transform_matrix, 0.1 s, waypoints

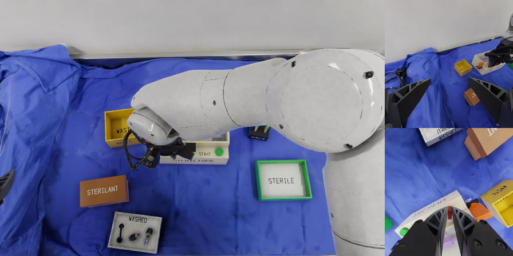R 345 78 99, 0 0 -100, 51 86 0, 8. L 256 415 281, 75 -29 -59, -36 -93 -1, 90. Camera 115 21 825, 37 0 -93, -1 -100 0
right matrix: -0.861 0.509 0.003 0.345 0.509 0.861 -0.003 0.078 -0.004 -0.001 -1.000 0.099; gripper: 0.008
left matrix: 0.548 -0.363 0.753 0.256 -0.221 -0.932 -0.289 0.415 0.807 -0.008 -0.591 0.281; gripper: 0.090

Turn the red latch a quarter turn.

right matrix: -0.700 0.714 -0.006 0.345 0.714 0.700 -0.003 0.077 0.002 -0.007 -1.000 0.099; gripper: 0.000
